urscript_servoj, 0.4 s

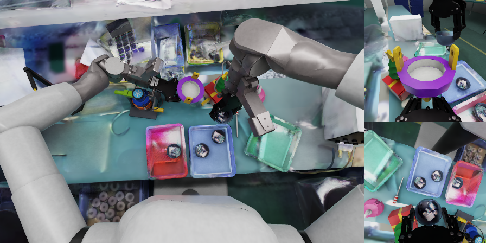R joints 134 24 -136 -98 15 -63 51, 329 -108 251, -20 6 -98, -35 93 13, 61. L joints -90 34 125 -70 -80 -26 -62, 425 17 177, -24 -90 -36, -97 26 0, 20. Camera 138 3 855, 27 4 -96, 1 -100 -4
servoj([2.3389, 0.4226, -2.3742, -1.7176, 0.2600, -1.0936, 0.8814]) # right
rq_move(32) # right
servoj([-1.5676, 0.5956, 2.1867, -1.2228, -1.3998, -0.4485, -1.0766]) # left
rq_move(183) # left

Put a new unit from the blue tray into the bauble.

servoj([2.3379, 0.2961, -2.3865, -1.4657, 0.5813, -1.1090, 1.0457]) # right
rq_move(182) # right
rq_move(255) # left
